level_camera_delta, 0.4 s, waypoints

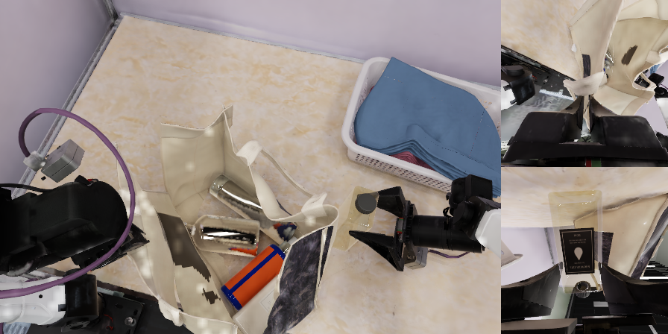R 218 686 238, -82 52 25, -33 -7 -94, 74. L -154 540 156, 26 85 46, 81 -45 37, 8. Camera 801, 1 89 45, 100 -2 0

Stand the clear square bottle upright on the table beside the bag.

R501519502499500498459 L503500498499501499492
